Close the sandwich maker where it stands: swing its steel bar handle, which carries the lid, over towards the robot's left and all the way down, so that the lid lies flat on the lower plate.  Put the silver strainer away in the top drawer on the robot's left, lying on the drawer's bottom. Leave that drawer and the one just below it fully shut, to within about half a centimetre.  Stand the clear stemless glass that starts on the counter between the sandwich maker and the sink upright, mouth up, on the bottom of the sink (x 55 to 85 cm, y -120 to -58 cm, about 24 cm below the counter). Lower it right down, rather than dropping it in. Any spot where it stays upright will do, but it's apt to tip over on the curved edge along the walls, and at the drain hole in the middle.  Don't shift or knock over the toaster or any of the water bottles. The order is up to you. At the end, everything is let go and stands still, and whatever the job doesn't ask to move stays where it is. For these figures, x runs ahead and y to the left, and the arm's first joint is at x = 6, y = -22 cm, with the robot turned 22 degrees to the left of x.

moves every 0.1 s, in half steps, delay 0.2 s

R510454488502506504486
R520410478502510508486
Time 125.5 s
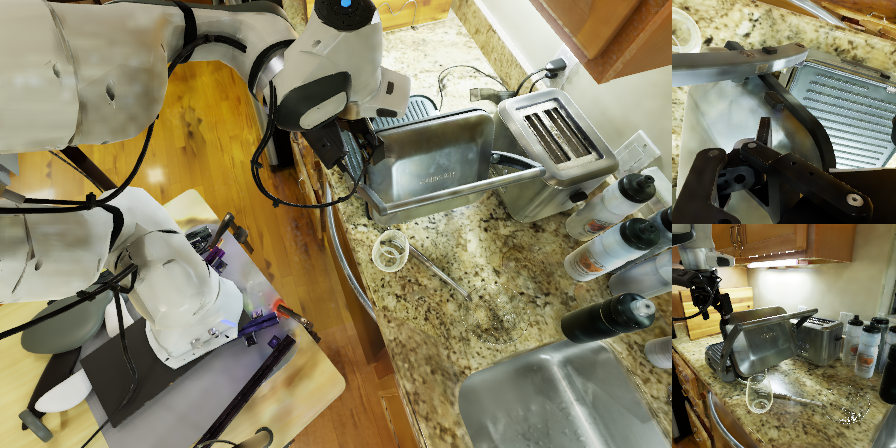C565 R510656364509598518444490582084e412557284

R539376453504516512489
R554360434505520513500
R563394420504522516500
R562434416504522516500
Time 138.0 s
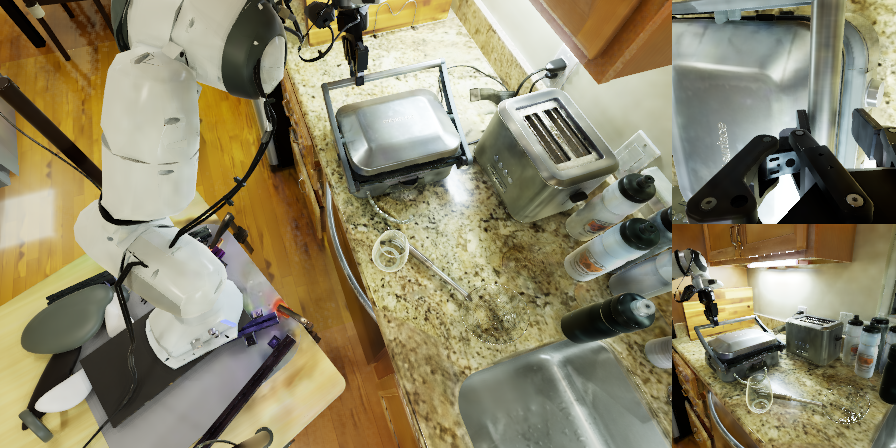C565 R513675429511592461474540588034e457581350

R508502498
hold
hold
R497460508
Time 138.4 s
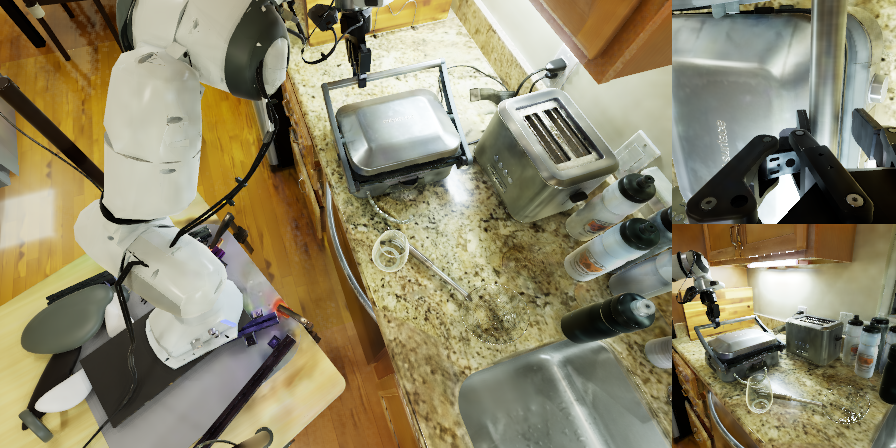C565 R515677428511591461476541588034e458582351

R494422514
R474406524500492500500
R451402527496486500500
R423430526491470500500
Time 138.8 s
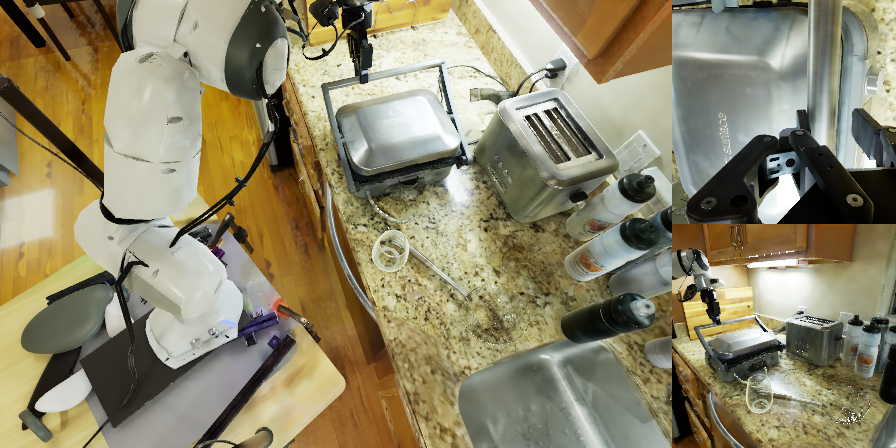C565 R516673431512592462476539589034e457582351

R409454524488460499500
R426474509487462497500
R428482504487460496500
R428486496487458496500
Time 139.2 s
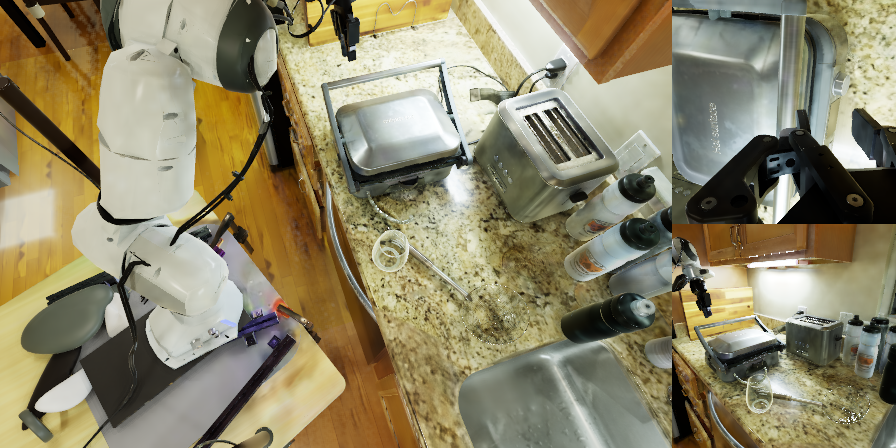C565 R506664439516592465467539586034e453581352

R436484493487460496500
R428490496488458495500
R425494503488456495500
R428498504491458496500
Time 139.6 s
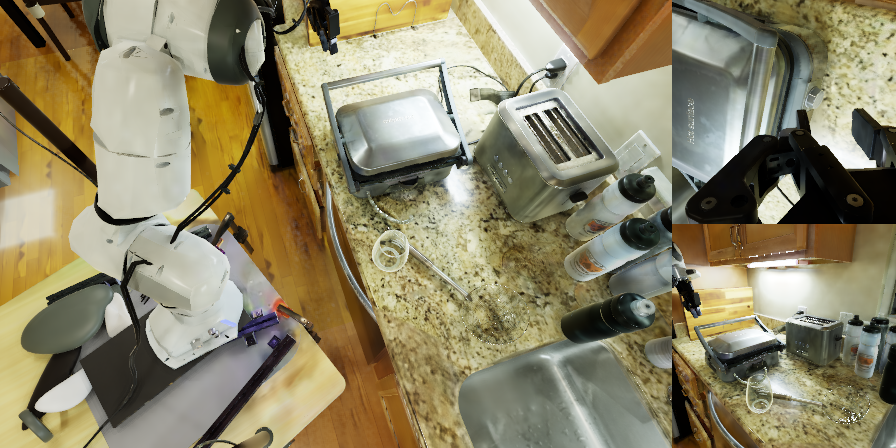C565 R495664444524591465454542578034e449581354

R429510505490456494500
R431520506492454493500
R443522503492456493500
R443528503492456493500
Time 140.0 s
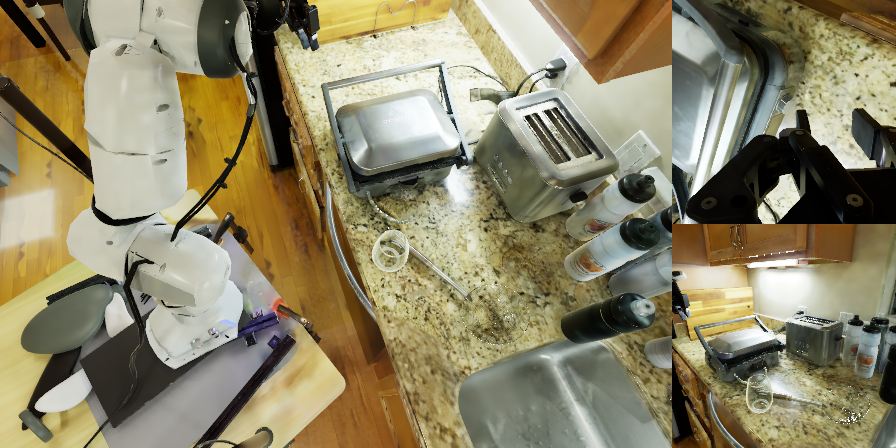C565 R481667449532589468440545566034e444580355

R441532503490456494500
R438536507490456494500
R436542511492456493500
R436548515492454493500
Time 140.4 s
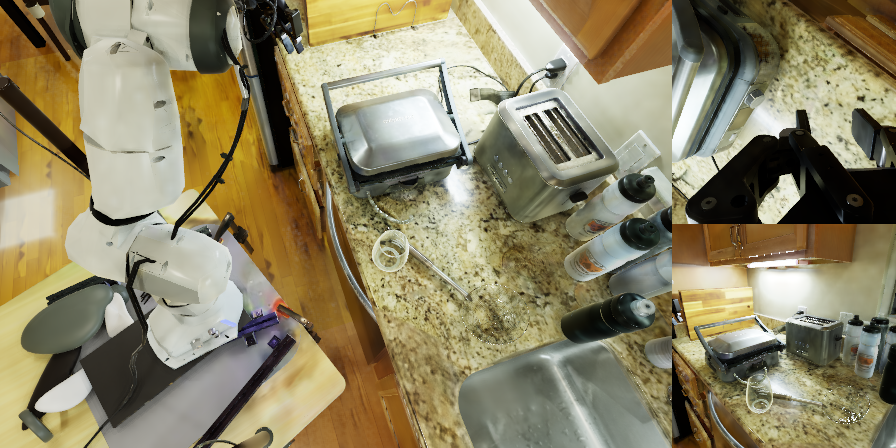C565 R472672452539588472431548555034e440580356

R442548514492456493500
R445550515492454493500
R447552519492452493500
R457544513492456493500
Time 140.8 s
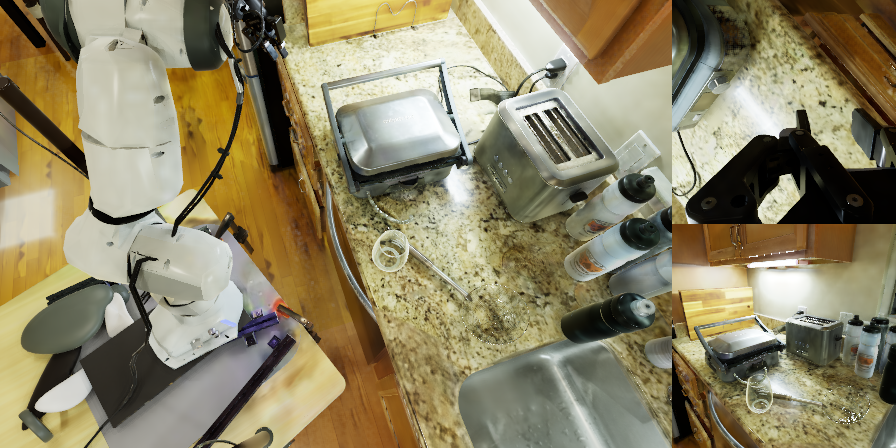C565 R461680457546586479423550540034e437582358

R457548513494454492500
R456552516494450489500
R469538509495458491500
R468544508494456489500
